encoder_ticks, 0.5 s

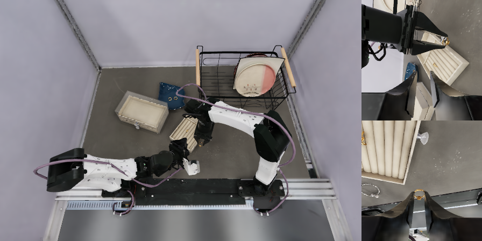R joints 47 104 78 -63 3 67, 198 -51 86, 2 -2 -100, -33 -94 1, 20. L joints -77 65 18 28 -25 57, 169 22 140, 60 -74 -29, -50 -7 -86, 26. Camera -160 18 946, 48 3 -88, 0 -100 -3
2588,3228,2935,1329,2081,2806,20,1172,2783,2250,2367,1767,2696,26

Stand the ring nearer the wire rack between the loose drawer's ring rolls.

2588,3228,2935,1329,2081,2806,13,1033,3144,2246,2769,1611,2846,25
